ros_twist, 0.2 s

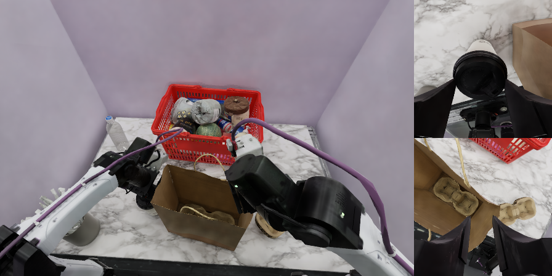R 191 -106 364, 70 24 -67, 42 -90 12, 36. L 264 200 150, 29 -11 -95, -37 -93 0, 77. Camera -42 -24 833, 64 3 -76, 5 -100 1

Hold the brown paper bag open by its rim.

right_twist: {linear: {x: -0.005, y: -0.041, z: -0.020}, angular: {x: 0.14, y: -0.23, z: -0.58}}
right_gripper: {position: 0.036}
left_twist: {linear: {x: 0.000, y: 0.000, z: 0.000}, angular: {x: 0.00, y: 0.00, z: 0.00}}
left_gripper: {position: 0.074}
